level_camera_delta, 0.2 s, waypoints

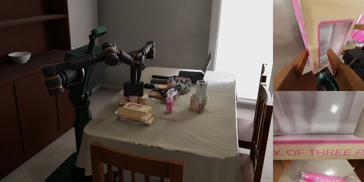R -21 785 1913, 0 100 0, 100 0 1, 61. L -16 755 2006, -21 86 -47, 0 -48 -88, 32. Camera 819, 0 34 94, 100 0 0

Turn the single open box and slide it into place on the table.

R500500500500500500499 L500500500500500500501
